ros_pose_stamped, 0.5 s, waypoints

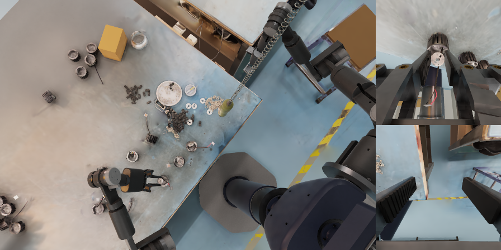R 447 -418 115, -6 -1 -100, -2 -100 1, 74. L 446 229 69, -45 -31 -84, 56 -83 1, 24. Camera 398 109 1376, 8 -11 -99, -76 -65 1
right_pose: {position: {x: 0.4470, y: -0.4177, z: 0.1150}, orientation: {x: 1.000, y: -0.008, z: -0.029, w: 0.005}}
right_gripper: {position: 0.0745}
left_pose: {position: {x: 0.4457, y: 0.2287, z: 0.0694}, orientation: {x: 0.917, y: 0.276, z: -0.272, w: 0.089}}
left_gripper: {position: 0.0238}

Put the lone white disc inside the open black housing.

right_pose: {position: {x: 0.4479, y: -0.4197, z: 0.1150}, orientation: {x: 1.000, y: -0.008, z: -0.029, w: 0.004}}
left_pose: {position: {x: 0.4417, y: 0.2237, z: 0.0619}, orientation: {x: 0.913, y: 0.285, z: -0.279, w: 0.090}}
left_gripper: {position: 0.0234}
